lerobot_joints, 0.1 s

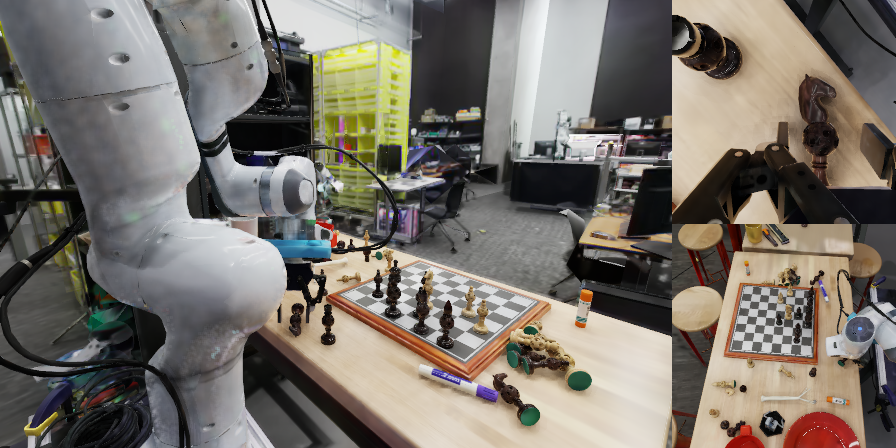R joints 22 -16 13 -162 1 133 -16, 249 159 18, -19 -19 -96, -75 66 2, 52. Camera -103 -384 399, 64 73 -26, 75 -66 0
{"j1.pos": 22.2, "j2.pos": -15.6, "j3.pos": 12.7, "j4.pos": -161.5, "j5.pos": 1.1, "j6.pos": 132.5, "j7.pos": -15.9, "grip.pos": 62}

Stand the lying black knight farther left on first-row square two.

{"j1.pos": 21.7, "j2.pos": -15.3, "j3.pos": 12.9, "j4.pos": -161.5, "j5.pos": 0.1, "j6.pos": 132.7, "j7.pos": -15.1, "grip.pos": 62}
